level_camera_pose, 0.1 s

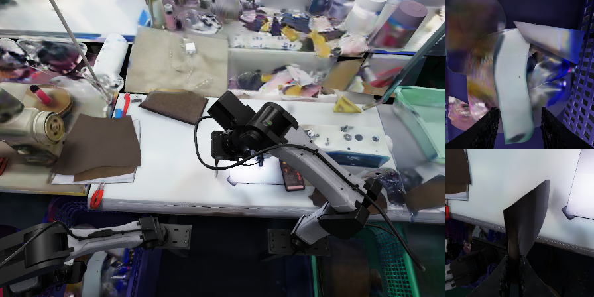R 3 603 305, -36 91 20, 93 35 9, 8. L -507 1005 26, 1 98 18, 100 -2 3, 41. Camera 888, 2 88 47, 100 -2 0
R501651326464591520593535509008 L373751256501598518600498503041

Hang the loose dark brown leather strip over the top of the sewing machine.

R507644325458586529585548479000 L373751256501598518600498503040
